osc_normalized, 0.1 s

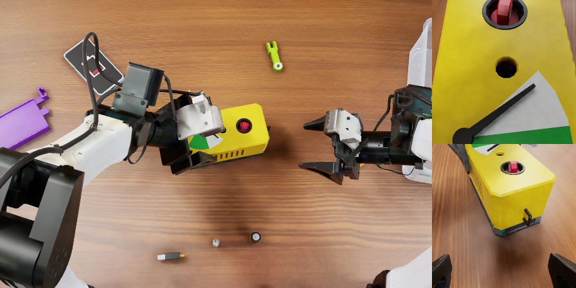R 286 -147 76, 18 89 -42, 98 -20 0, 71. L 311 38 54, 12 -69 -71, -98 -20 2, 80. Camera 19 35 906, 31 -2 -95, -1 -100 1

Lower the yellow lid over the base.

[0.000, 0.000, 0.000, 0.000, 0.000, 0.000, -0.51, 0.003, 0.000, -0.007, 0.000, 0.000, 0.000, 0.17]
